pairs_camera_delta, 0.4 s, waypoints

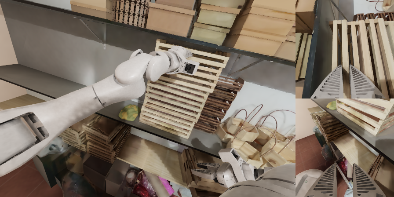R 246 348 593, -56 32 76, 76 -16 63, 48. L 198 -197 580, 59 -32 74, -19 84 51, 20. Base. Head -29 31. Camera 925, 20 -86 -47

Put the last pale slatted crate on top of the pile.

R: position x=+0 y=+0 z=+0 grip=+1 | L: position x=-1 y=+1 z=+2 rotation rx=-0.5 ry=-0.5 rz=+0.3 grip=-2 | base forward=+0 left=+0 turn_left=+0.0 | head pan=+0.0 tilt=-0.1
